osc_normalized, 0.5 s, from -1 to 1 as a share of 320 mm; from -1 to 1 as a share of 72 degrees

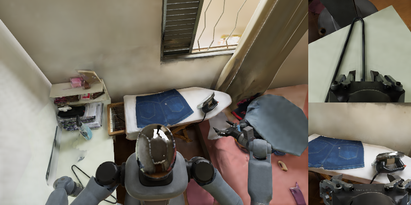R 306 -450 486, 76 31 -57, 39 -92 2, 103. L -34 411 187, -11 -29 -95, -93 37 -1, 35. Camera -152 16 1485, 55 -4 -83, -7 -100 0

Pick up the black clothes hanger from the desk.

[0.000, 0.000, 0.000, 0.000, 0.000, 0.000, -1.00, -0.003, -0.008, -0.013, 0.000, 0.000, 0.000, 0.33]
